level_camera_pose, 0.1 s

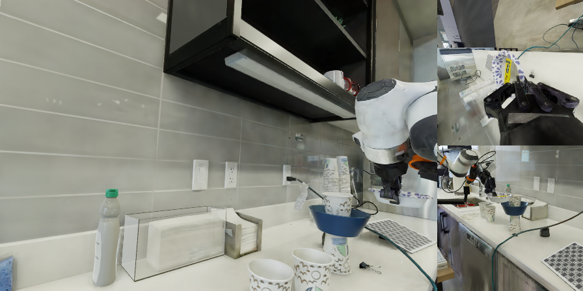R 490 71 620, 52 69 50, -53 72 -45, 13. Camera 316, 0 -7 100, 100 -6 0
R623518405552569550447572455013

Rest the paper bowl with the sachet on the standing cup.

R612508413554568549448573456013
